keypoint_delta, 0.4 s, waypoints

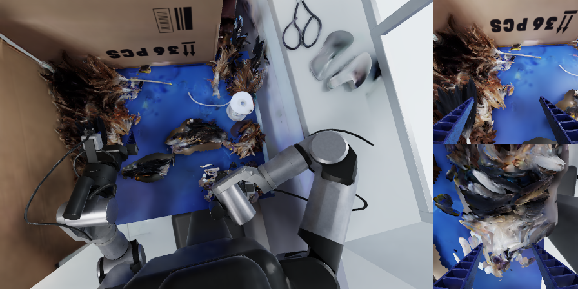R 84 848 -98, 6 100 0, 9 0 -100, 76. L -282 725 101, -2 56 83, 100 -2 4, 103. Camera 919, 8 99 9, 100 -8 0

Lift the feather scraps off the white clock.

R500508500499500495499499504 L500500500499500500500500500
